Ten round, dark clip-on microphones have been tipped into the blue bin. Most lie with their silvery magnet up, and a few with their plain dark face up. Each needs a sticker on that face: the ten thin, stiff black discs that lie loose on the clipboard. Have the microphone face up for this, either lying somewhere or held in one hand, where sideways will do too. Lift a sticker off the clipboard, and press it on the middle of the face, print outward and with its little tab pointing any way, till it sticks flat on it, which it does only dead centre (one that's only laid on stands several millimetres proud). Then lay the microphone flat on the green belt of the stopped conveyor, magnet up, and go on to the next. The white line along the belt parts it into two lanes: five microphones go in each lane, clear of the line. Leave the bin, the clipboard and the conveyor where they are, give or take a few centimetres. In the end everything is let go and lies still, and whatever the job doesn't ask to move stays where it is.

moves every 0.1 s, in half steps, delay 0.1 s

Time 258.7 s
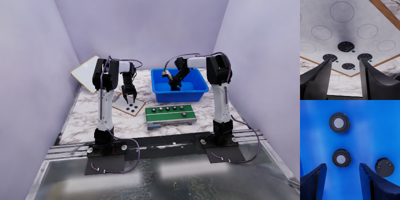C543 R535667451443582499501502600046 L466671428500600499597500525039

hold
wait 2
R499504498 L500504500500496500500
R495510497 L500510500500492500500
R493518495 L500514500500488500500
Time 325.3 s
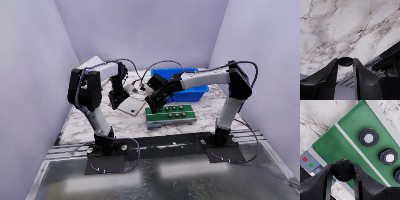C543 R501654392454584529555501583029 L447651396500600499558499418022

R495536497504506505490 L474472467503526500490
R499536498504506502490 L476476470503522500490
R500536497504506502490 L480476472503520500490
R499530498504506502490 L483478475503516500490
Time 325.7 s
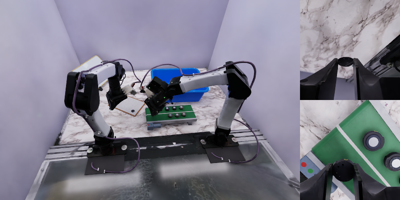C543 R500657392454584529556502583029 L445650394500600498550499413022

R500530497504506502490 L483476475503514500490
R500530497504506502490 L481478474503514500490
R503528497503506500490 L481478474503512500490
R503524497 L485480476503510500490
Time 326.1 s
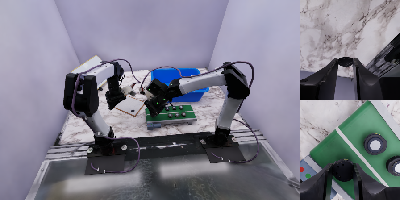C543 R500660392453583530556502583029 L443650393500600499544499410022

R503516497 L488480479503506500490
R505514496 L491482482
R506512495 L491482482
R507512497 L491482482
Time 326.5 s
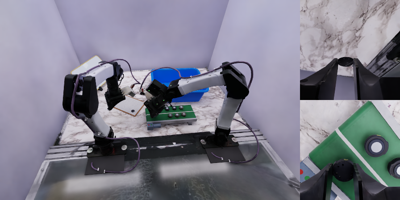C543 R499661392453583530556502583029 L443649392500600499541499409022

R507510497 L491482482
R503504500 L493484485
L496490488
R498496501 L498498494
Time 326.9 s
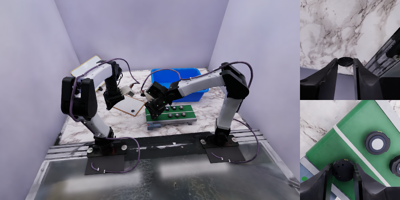C543 R500663392455583532558501581029 L442647390500600500541500409022

hold
hold
hold
hold
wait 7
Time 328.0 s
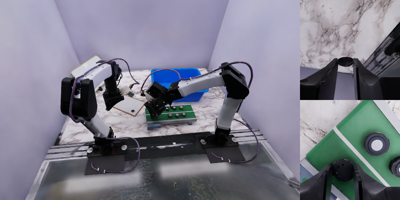C543 R500663392454583532558500581029 L441647389500600499541499409022

hold
hold
R500498500500498500519
R500498500500498500519
R500498500500498500516
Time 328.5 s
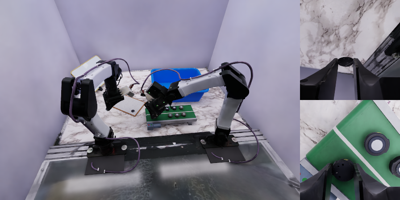C543 R500663392454583532558500581038 L441647390500600499541499409022

hold
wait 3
R502484499
R502466499
R501438502500500503500
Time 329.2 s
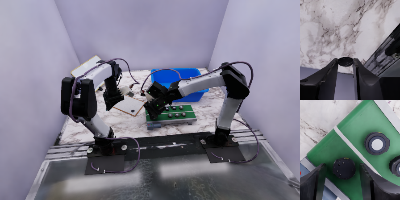C543 R501663391454583532558501581047 L441647390500600499541499409022

R498410504
R493404508499502508500
R512410518491508518500
R531424526483514527500
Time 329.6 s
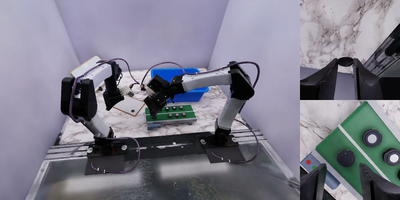C543 R500650391450581532557503582047 L441647390500600499541499409022

R546440535475518536500
R549450538472522541500
R542466530468520544500
R530472527467518548500
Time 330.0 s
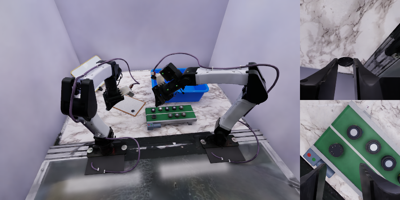C543 R509641398442575531564518575047 L441647390500600499541499409022

R523474528468516552500
R521470529467516555500
R518464532468516556500
R516460533470516558500
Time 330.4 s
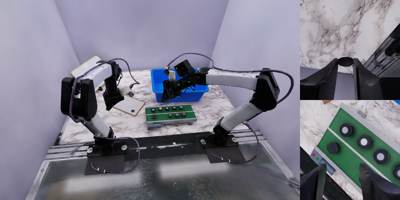C543 R518638404431567528566542562047 L441647390500600499541499409022

R518462532473514558500 L516500500
R521464532473514558500 L531500500
R520462530473512558500 L560502501
R519458533474512557500 L582502500
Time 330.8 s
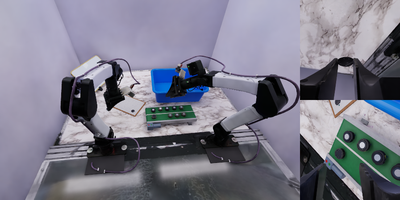C543 R525635410420553530560564547047 L443647390500600499540499409022

R508462522481506546500 L569500503
R508464519484504541500 L573496505504492499490
R508464519486504540500 L578492511506490498490
R516466523483506539500 L594490511509492498490
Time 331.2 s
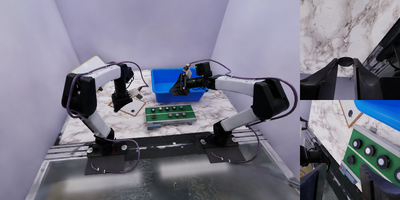C543 R529633414414539532549579536047 L454649388498600496538497408022

R523468528483510539500 L604490514507494497490
R521468526483508539500 L603492512507490497490
R523470525483508539500 L603492512507490497490
R524470527483508539500 L604492511507490497490
